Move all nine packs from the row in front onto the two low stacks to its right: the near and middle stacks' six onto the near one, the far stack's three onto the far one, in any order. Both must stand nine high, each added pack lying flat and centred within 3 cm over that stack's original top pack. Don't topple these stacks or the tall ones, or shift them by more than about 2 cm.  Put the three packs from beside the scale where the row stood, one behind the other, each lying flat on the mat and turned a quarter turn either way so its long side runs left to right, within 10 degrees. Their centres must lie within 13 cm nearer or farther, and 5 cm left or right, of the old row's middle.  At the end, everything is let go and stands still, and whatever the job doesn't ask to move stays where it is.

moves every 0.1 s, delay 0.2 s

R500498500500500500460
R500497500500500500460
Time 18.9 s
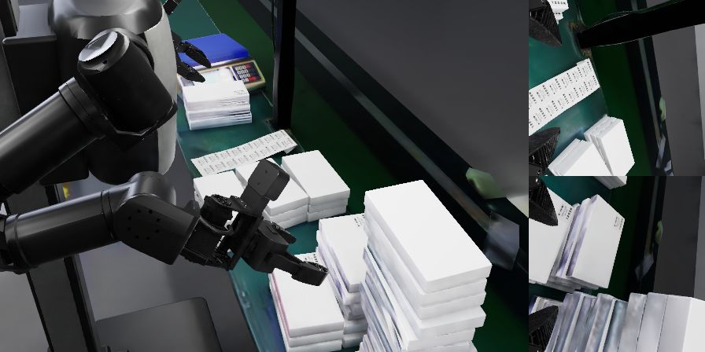C534 R520672444567560543553500415093e392627413 L462671627580559490490497401092e368650564

R500498500500500500460e500492491
R500499501500500500460e500492491
R499501499500500500460
R500501499500500500460
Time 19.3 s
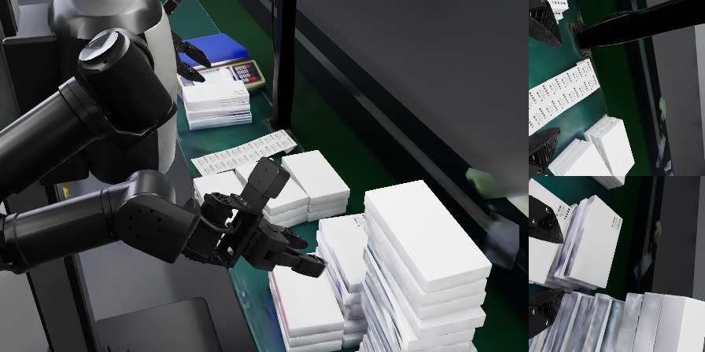C534 R520671445568560543553500415050e393626411 L462671627580559490490497401092e368650564

R499501499500500501469
R500500500500500500484
hold
hold
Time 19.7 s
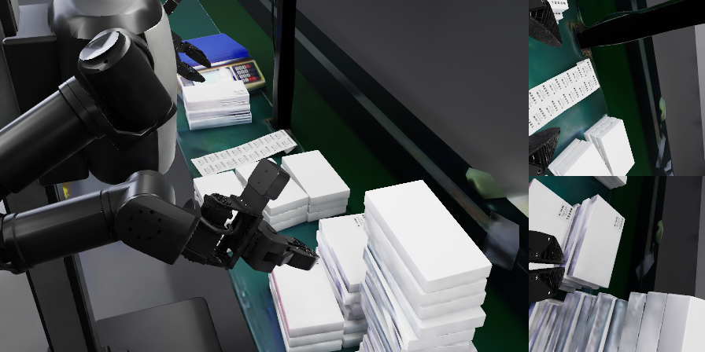C534 R520671444567560543553500415001e393625410 L462671627580559490490497401092e368650564

hold
L502500500e501500501
L509500499498500498500e502501503
L519500497496501495500e505503506
L527501495494501493500e508504509
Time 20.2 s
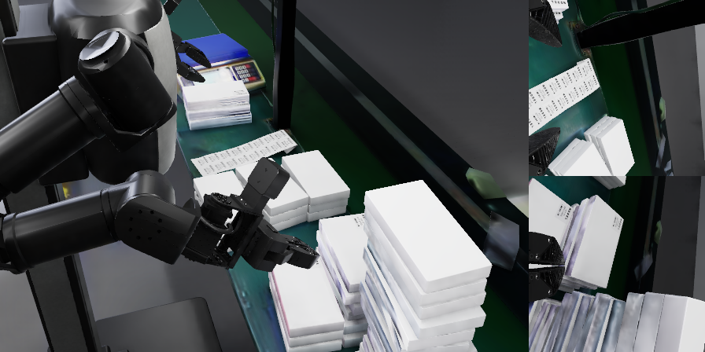C534 R520671444568560543553500415000e393625410 L463671627581558490490496401092e368651565

L534501494492501492500e510505512
L540501492490501491500e512506516
L545501489488501491500e515506518
L548502486486501492500e517506520
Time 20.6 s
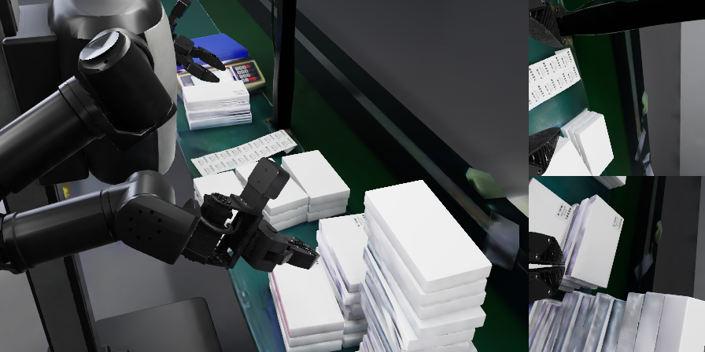C534 R520671444568560543553500415000e393625410 L475671625586548484489488401092e371652569

L550502484485501493500e518505522
L550503481484501495500e520504523
L550506479483501497500e521504523
L548508476482501499500e522502524
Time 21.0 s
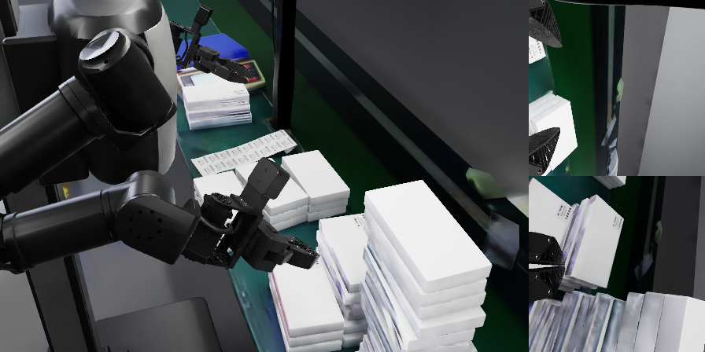C534 R520671444568560543553500415000e393625410 L495671619591533476486469406092e378654577

L544512474482501502500e522500524
L540515473482502505500e523499525
L535518473483502507500e523497525
L529520474485502509500e522496524
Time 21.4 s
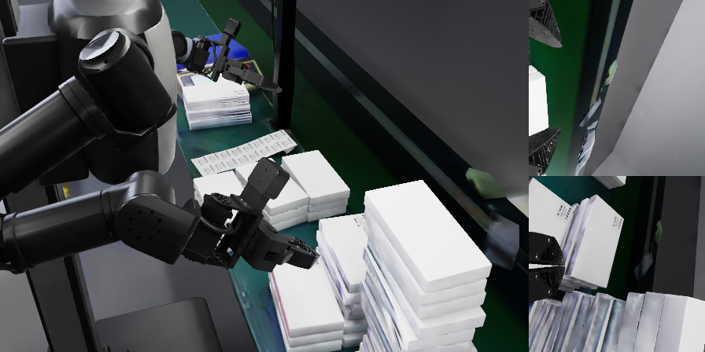C534 R520671444568560543553500415000e393625410 L514674610591525468486445418092e386655586

L523523474486502512500e521494523
L518525476487502514500e521493522
L512526479489502514500e519492521
L506526482490502515500e517491519
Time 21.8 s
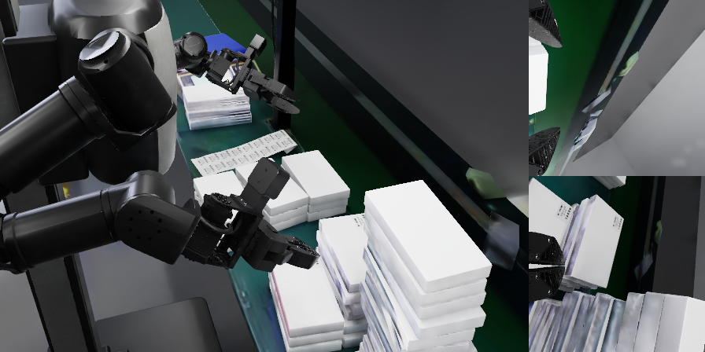C534 R520671444568560543553500415000e393625410 L525682599587529460494426433092e395653596

L501526486492501515500e516491518
L499524490494501514500e514491516
L496522492495501514500e513491514
L494519495496501513500e511492513
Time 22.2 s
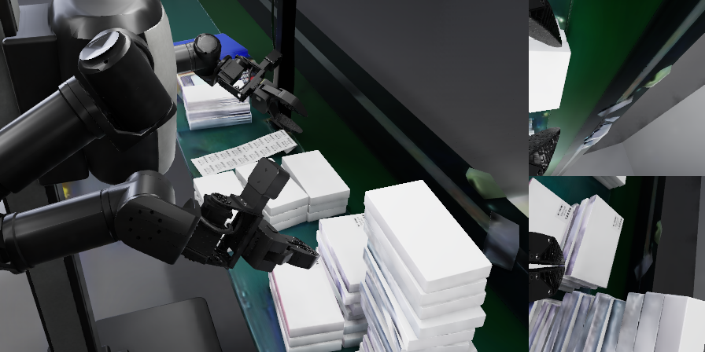C534 R520671444568560543553500415000e393625410 L528692592579540454510417445092e402650603

L493516497497501511500e509492511
L494513499498501508500e507494508
L495509500499500506500e505496506
L497505500499500504500e503497504
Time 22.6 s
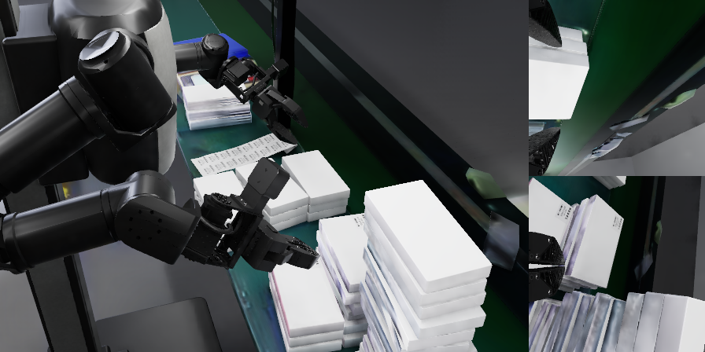C534 R520671444568560543553500415000e393625410 L525699590571550450524417450092e406647608

L499502501e502498502
hold
hold
hold
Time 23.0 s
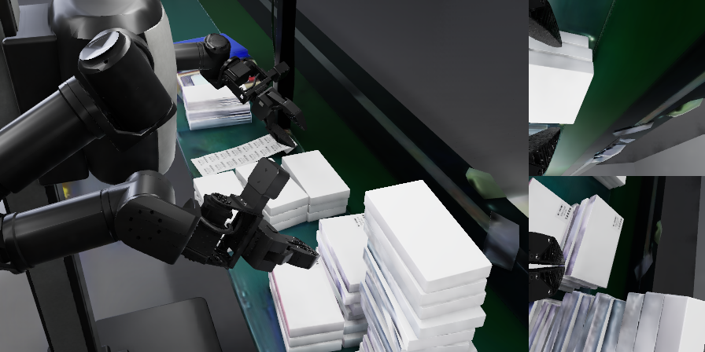C534 R520671444568560543553500415000e393625410 L525701590568553450527417451092e407646609

hold
R500502503e502502500
R502505509500498500500e505508500
R504509519499496500500e511515501
R507512529499494500500e516522502
R509512539500492499500e521527503
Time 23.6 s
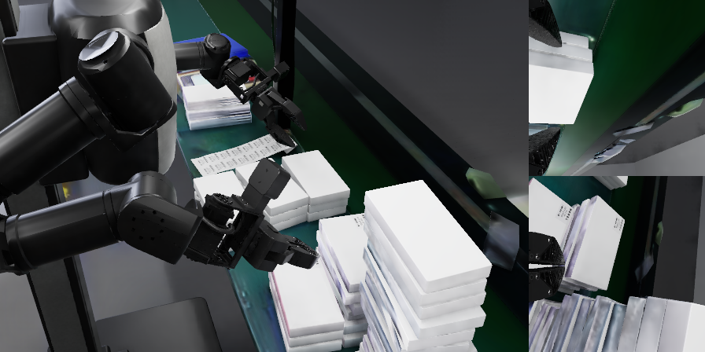C534 R520673446567561543555499416000e394627411 L524701590568553450528417451092e407646609

R511511545499491498500e524529504
R510510549498490498500e527530506
R511506552497489497500e529529507
R511502551497490495500e530527507
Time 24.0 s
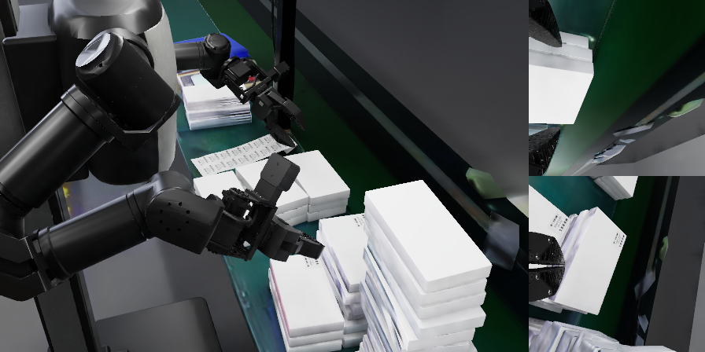C534 R524679460563562547563495423000e402637412 L524701590568553450528417451092e407646609

R509497549497490495500e529523507
R507496544496491495500e529521508
R507492539496492494500e527518507
R504493533497493496500e523514506
